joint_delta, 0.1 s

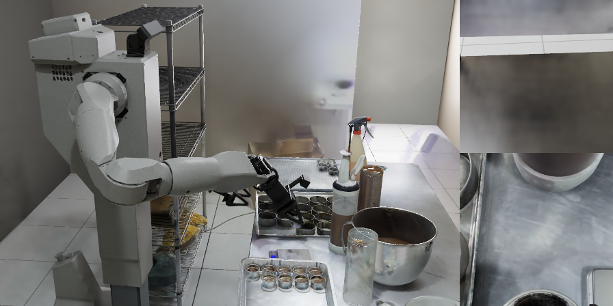R joints -63 -60 77 104 -107 -33 -42, 666 -248 108, 62 10 -78, 14 -99 -1, 40. L joints -31 3 2 -115 3 17 1, 447 237 -69, 93 -2 -38, -1 -100 1, 89. Torso joints -236. Camera 685 -1768 873, -14 93 -34, 99 15 0

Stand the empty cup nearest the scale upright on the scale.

R513452491485517499538460
